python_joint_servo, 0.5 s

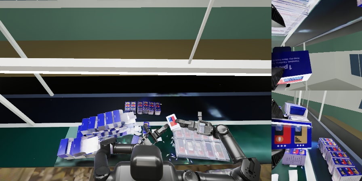R joints 88 -86 -92 -97 -145 62 14, 417 -298 251, 42 85 -33, 10 -40 -91, 59. L joints 127 161 92 -118 126 -38 19, 411 -233 188, 56 -82 -7, -4 -11 99, 81. Camera -99 49 1177, 70 0 -72, -1 -100 0
right.servo_j([1.538, -1.505, -1.602, -1.687, -2.533, 1.084, 0.241])
right.gripper.move(0.059)
left.servo_j([2.221, 2.812, 1.606, -2.058, 2.197, -0.656, 0.323])
left.gripper.move(0.081)

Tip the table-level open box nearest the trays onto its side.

right.servo_j([1.521, -1.652, -1.617, -1.640, -2.122, 1.084, 0.530])
right.gripper.move(0.053)
left.servo_j([2.085, 2.653, 1.527, -2.278, 2.068, -0.632, 0.620])
left.gripper.move(0.080)
